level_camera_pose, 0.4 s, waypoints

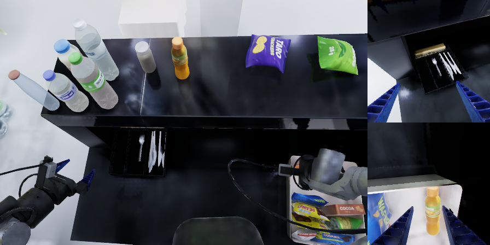R 383 1000 190, 7 98 19, 14 -20 97, 54. L -426 786 181, 30 57 77, 94 -1 -35, 103. Camera 1099, -8 92 39, 100 9 0
R596750297507598519514480597054 L394696295530557577594499465103

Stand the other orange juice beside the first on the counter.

R597766300507598519514480597054
